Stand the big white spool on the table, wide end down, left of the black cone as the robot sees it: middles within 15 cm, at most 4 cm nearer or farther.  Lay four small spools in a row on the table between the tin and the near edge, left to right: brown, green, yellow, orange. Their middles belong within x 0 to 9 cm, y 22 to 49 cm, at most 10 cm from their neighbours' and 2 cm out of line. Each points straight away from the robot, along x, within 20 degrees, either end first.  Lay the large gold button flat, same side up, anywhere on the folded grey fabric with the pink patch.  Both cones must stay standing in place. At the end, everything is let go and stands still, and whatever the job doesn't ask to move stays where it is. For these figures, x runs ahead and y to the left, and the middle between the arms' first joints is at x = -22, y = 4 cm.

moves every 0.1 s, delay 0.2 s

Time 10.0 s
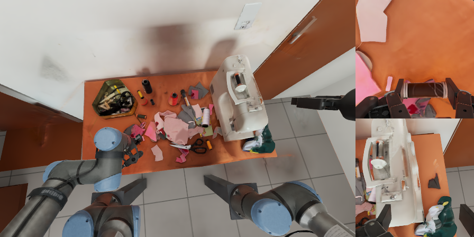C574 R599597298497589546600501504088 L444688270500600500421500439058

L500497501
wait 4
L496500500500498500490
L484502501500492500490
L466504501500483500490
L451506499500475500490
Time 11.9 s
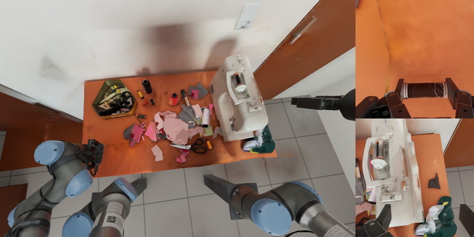C574 R599597298497589546600501504088 L397693258500600500505500400057

hold
hold
hold
L500506500
L500510500
L500513500
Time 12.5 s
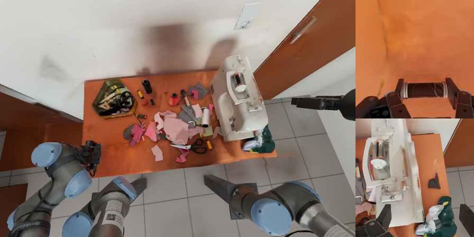C574 R599597298497589546600501504088 L397693258500600500505500400057

L500512500
L500511500
L500509500
L500507500
L500504500
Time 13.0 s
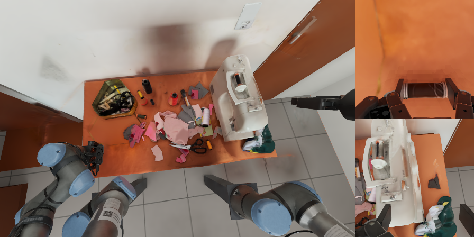C574 R599597298497589546600501504088 L397698258500600500505500400057

L500502500
L500500500500500500514
L500500500500500500512
L500500500500500500512
L500499500500500500507
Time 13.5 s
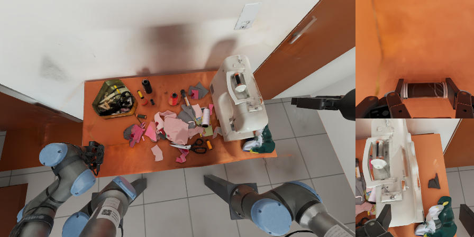C574 R599597298497589546600501504088 L397699258500600500505500400063

L501493500
L500487500
L500483501
L500484500
L500489500
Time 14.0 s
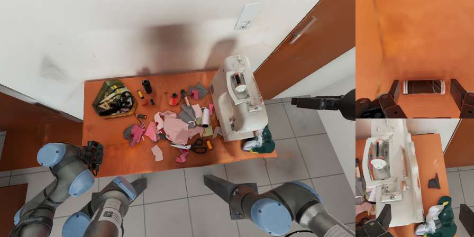C574 R599597298497589546600501504088 L397696258500600500505500400070

L499494500
hold
hold
hold
hold
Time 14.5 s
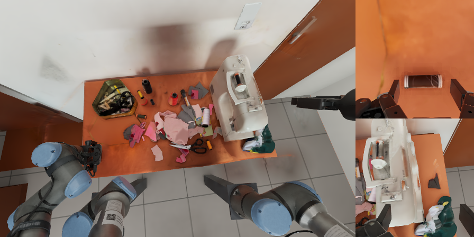C574 R599597298497589546600501504088 L397693258500600500505500400070

L500499503
L499495511500498500500
L498490523501496499500
L497484536502493499500
L500482548502492498500
L504480559502490498500
L509481568503490498500
L516482576503488497500
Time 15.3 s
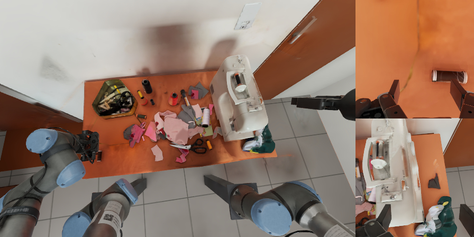C574 R599597298497589546600501504088 L396686275502600503515502401070

L524486581503488496500
L533489585502487495500
L542495584501488495500
L550499582501488495500
L557504577500488495500
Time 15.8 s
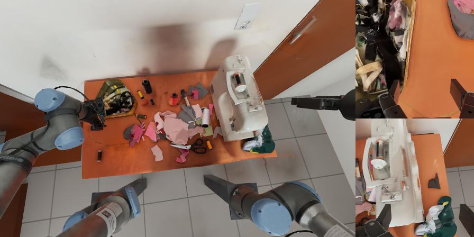C574 R599597298497589546600501504088 L407679312506600508534505406070

L560507569500489495500
L561509561500490495500
L558511549499491495500
L551511539499493496500
L540509527499495497500
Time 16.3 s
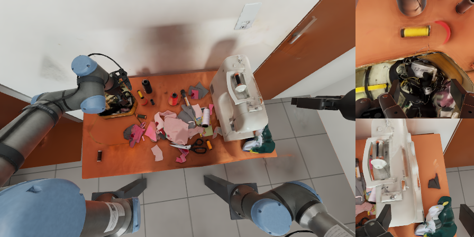C574 R599597298497589546600501504088 L433682343513599510550502413070

L526506516499497499500
L512503507
L503502501
L500502499
hold
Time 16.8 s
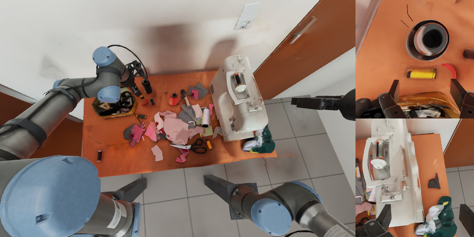C574 R599597298497589546600501504088 L444684351514599509554500416070

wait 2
L500507500
L500513500500501500500
L500517500
L500517500500502500500
L500517500
L500512500
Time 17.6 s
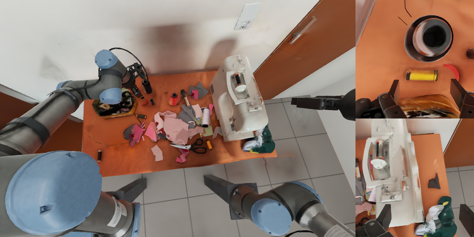C574 R599597298497589546600501504088 L444689351514599509553500415070

L500512500500501499500
L499513500
L499517500500502500500
L499517500
L500517500
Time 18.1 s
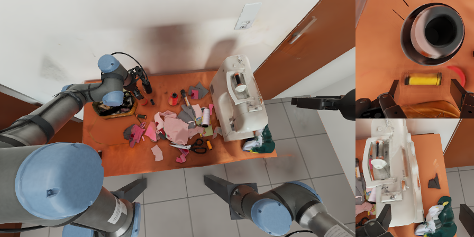C574 R599597298497589546600501504088 L444695351515598509552500414070

L501512500
L501508500
L500506500
L500505500
L500503499
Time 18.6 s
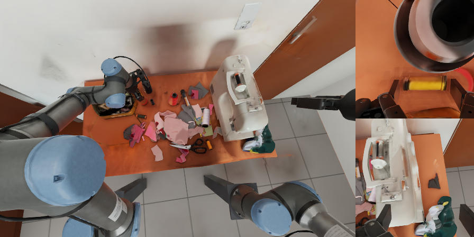C574 R599597298497589546600501504088 L444701351515599509551500414070

L501500499500501500460
L501499500500501500460
L500498500500501500460
L500499500500500500460
L500499500500500500460
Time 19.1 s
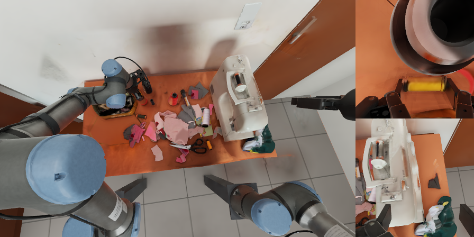C574 R599597298497589546600501504088 L444701351515599509550500414058

L500498500500500500460
L500492500
L500486500
L500481501
L500482501
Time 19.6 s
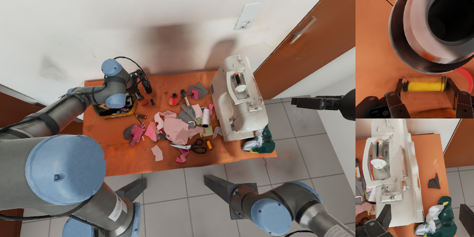C574 R599597298497589546600501504088 L444699350515599508550500413058

L500482501
L500486501
L500485501
L500484500
L500481500
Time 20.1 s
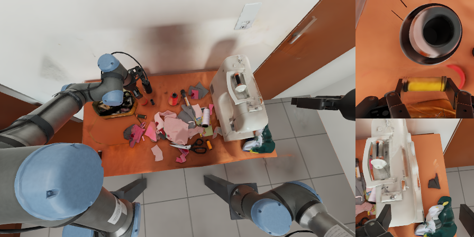C574 R599597298497589546600501504088 L444693351515599508550500413058

L500481501
L500481501
L500485501
L500492500
L500497501
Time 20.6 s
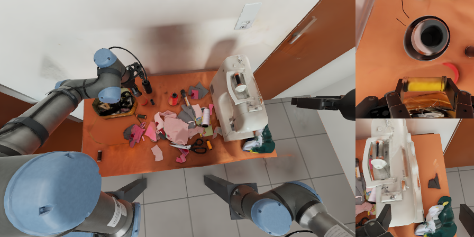C574 R599597298497589546600501504088 L444685350515599508550500413058

L500498501
L500498501
L500498500
hold
hold
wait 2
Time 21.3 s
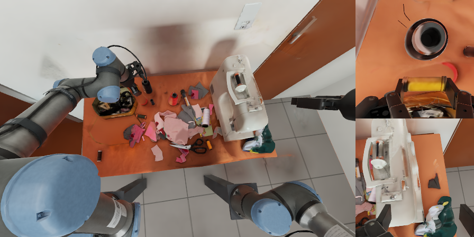C574 R599597298497589546600501504088 L444684351515599509550500413058

L497498496
L489494484500502500490
L478488465500505500490
L469484445500509501490
L464483429500511501490
L464486416499512501490
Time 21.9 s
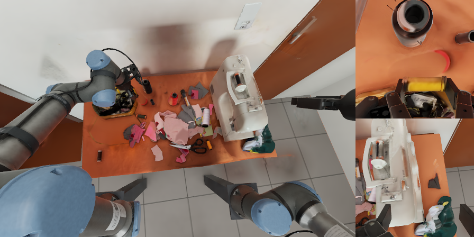C574 R599597298497589546600501504088 L438681340515599508545500411058

L468492405499513500490
L475500399500514500490
L483508397500515500490
L492516402500515500490
L499522410500514499490
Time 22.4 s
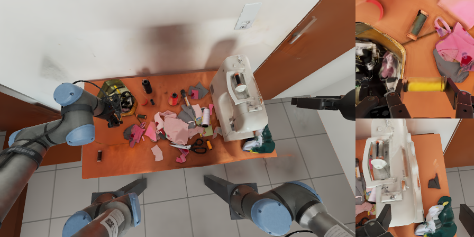C574 R599597298497589546600501504088 L424679292515599503523500403058

L504526421501512499490
L508527436500510499490
L509523453500507499490
L506515472500505499490
L502507488
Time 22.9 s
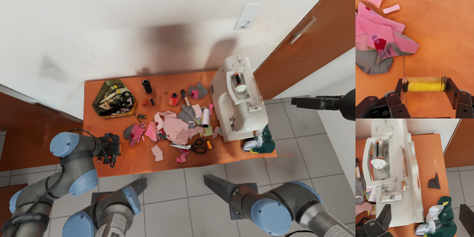C574 R599597298497589546600501504088 L426689262517599501507500400058

L500502497
hold
hold
hold
hold
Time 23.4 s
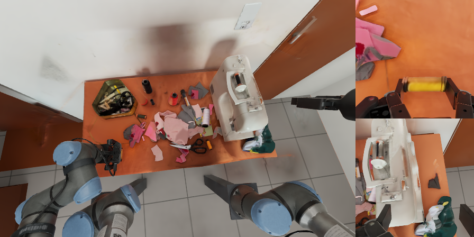C574 R599597298497589546600501504088 L427691259517598501505500400058

L501506500
L501512500
L500517500
L500516500
L500515500
L500511500
L500509500
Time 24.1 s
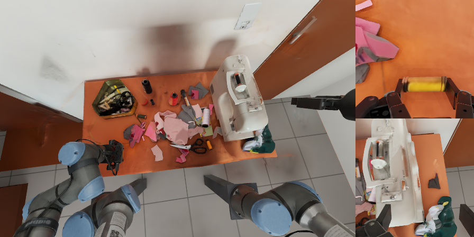C574 R599597298497589546600501504088 L427697259517598501505500400058

L500507501
L500505501
hold
L500500500500500500514
L500499500500500500512
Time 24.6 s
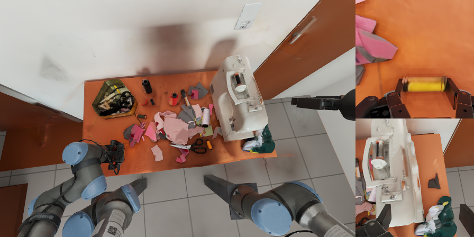C574 R599597298497589546600501504088 L427700259517598501505500400058

L500499500500500500512
L500499500500500500507
L500493501
L500487501
L500482500
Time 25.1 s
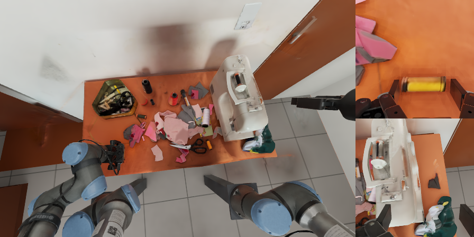C574 R599597298497589546600501504088 L427700259518598501505500400070

L500483500
L500484500500500500464
L500485501500500500464
L500490500500500500466
L500495500500500500482
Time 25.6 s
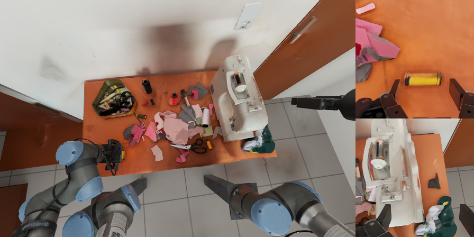C574 R599597298497589546600501504088 L427692259518598501505500400052

hold
hold
hold
L499497505500501501500
L498490520500503502500
L499483542499506505500
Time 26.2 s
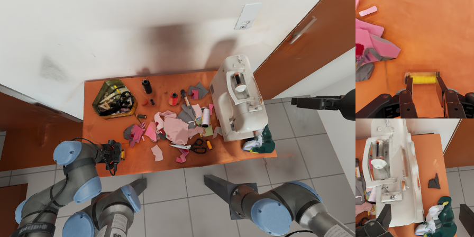C574 R599597298497589546600501504088 L427691260518598501505500400034

L504480564499509506500
L515484581499511508500
L528492590500512508500
L543502592501512508500
L551511582502511507500
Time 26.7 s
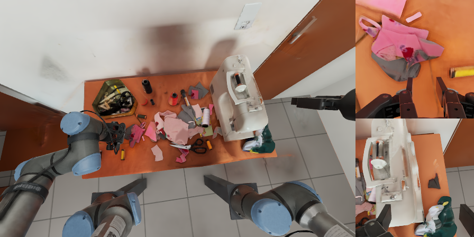C574 R599597298497589546600501504088 L431684289508600498491499400034

L550515564502508505500
L536512540501505503500
L517507517
L504502504
hold
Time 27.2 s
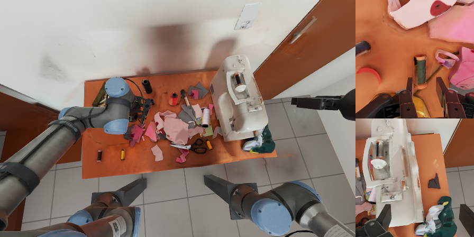C574 R599597298497589546600501504088 L449688315500600500479500402034

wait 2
L497506500
L495512500
L493516501
L495510501
L497511500
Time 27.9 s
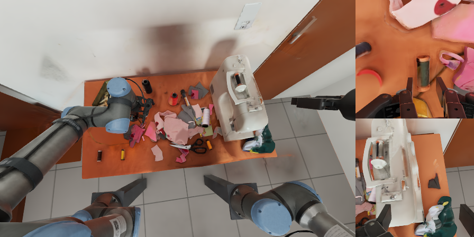C574 R599597298497589546600501504088 L448691315500600500479500402034

L499513500
L500517499
L500517500
L500512499
L500508500
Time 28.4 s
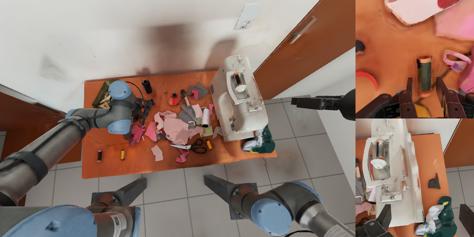C574 R599597298497589546600501504088 L447697315500600500479500402034

L500506500
L500505500
L500503499
L500500499500501500466
L500499500500501500466
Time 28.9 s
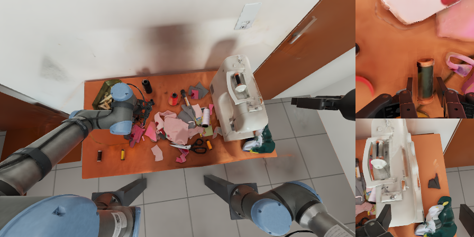C574 R599597298497589546600501504088 L447700316500600500479500402034

L500498500500501500468
L500498500500500500481
L500498500501500500481
L500498501501500500481
L500492501
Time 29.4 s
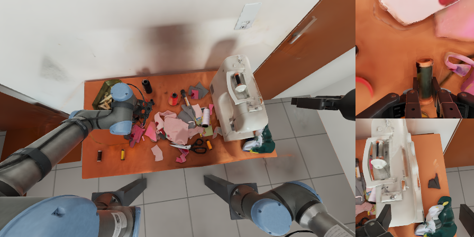C574 R599597298497589546600501504088 L447699315500600500478500402019

L500487500
L500482500
L500483500
L500483501
L500487500
